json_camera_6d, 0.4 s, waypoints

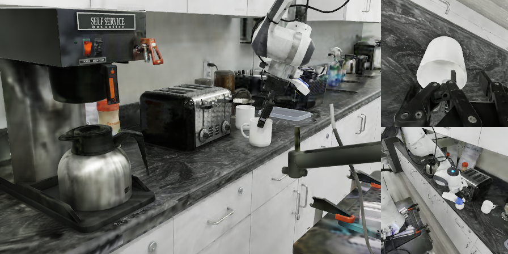R 243 -14 1280, -30 90 31, -22 25 -94, 42. Camera 405, 0 -97 -26
{"arm": {"position": [0.243, -0.014, 1.280], "rotation": [0.930, 0.348, -0.121, -0.217, 0.251, -0.943], "gripper": 0.042}}

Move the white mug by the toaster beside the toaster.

{"arm": {"position": [0.242, -0.002, 1.287], "rotation": [0.931, 0.345, -0.121, -0.216, 0.251, -0.944], "gripper": 0.028}}
